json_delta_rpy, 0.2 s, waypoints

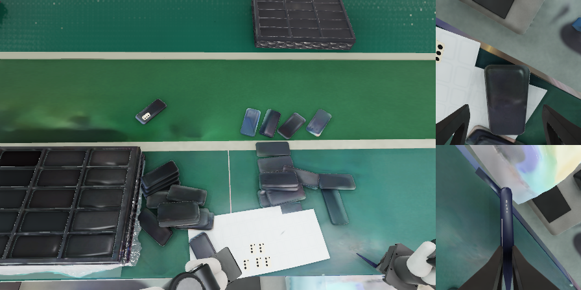R 156 -322 50, 0 0 -100, -78 63 0, 8. L 166 126 82, 0 0 -100, -47 88 0, 64. Camera 187 128 754, 45 -3 -89, -4 -100 2

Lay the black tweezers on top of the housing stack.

{"right": {"position": {"x": -0.4, "y": 11.7, "z": 0.7}, "rotation": {"roll": 0.0, "pitch": 0.2, "yaw": -0.4}, "grip": 0.00}, "left": {"position": {"x": 0.8, "y": 4.5, "z": 1.1}, "rotation": {"roll": 0.0, "pitch": 0.1, "yaw": -0.3}}}
